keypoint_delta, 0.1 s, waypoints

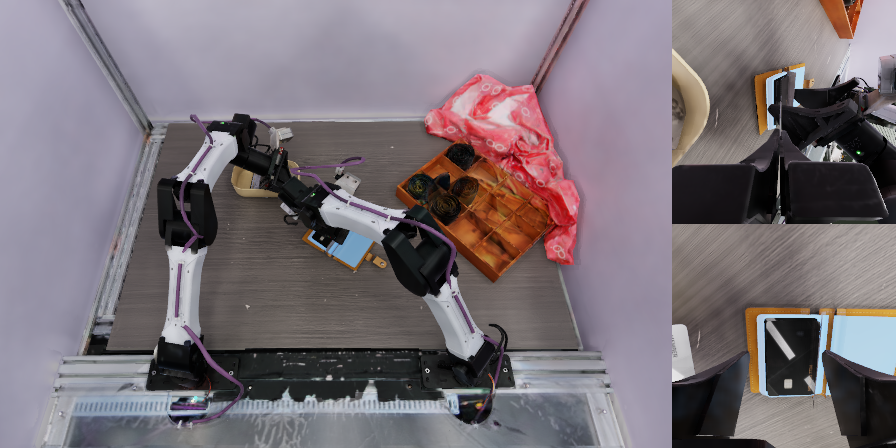R -34 930 519, 22 82 53, 85 11 -52, 78. L -119 875 586, 86 51 -11, 46 -84 -28, 1. Camera 966, -1 87 49, 100 2 0

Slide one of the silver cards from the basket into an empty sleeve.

R499502500504501496497499501 L501500501497504500501496498
